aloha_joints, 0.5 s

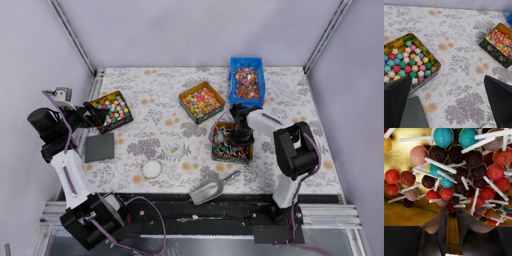R joints 21 105 66 -51 -4 -82, 299 -209 18, -3 7 -100, 97 24 -1, 12. L joints 36 60 50 -10 52 1, 318 377 269, 93 -29 -21, -23 -94 26, 98. Camera -157 3 960, 50 2 -87, 1 -100 -2
[0.625, 1.049, 0.879, -0.173, 0.912, 0.010, 0.99, 0.374, 1.839, 1.158, -0.891, -0.076, -1.426, 0.13]

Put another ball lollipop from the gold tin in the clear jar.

[0.625, 1.049, 0.879, -0.173, 0.912, 0.010, 0.99, 0.374, 1.724, 1.278, -1.077, -0.082, -1.428, 0.06]
